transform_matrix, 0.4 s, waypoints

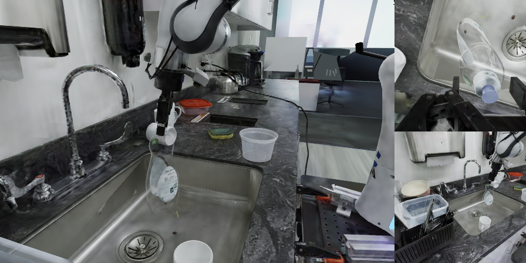R 586 38 259, 16 6 -99, -34 94 0, 60. Camera 263 647 487, 32 -89 -33, -94 -34 0
matrix: -0.927 -0.339 0.160 0.586 -0.333 0.941 0.062 0.038 -0.171 0.004 -0.985 0.259; gripper: 0.060

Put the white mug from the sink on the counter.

matrix: -0.925 -0.345 0.159 0.578 -0.339 0.939 0.064 0.040 -0.171 0.006 -0.985 0.302
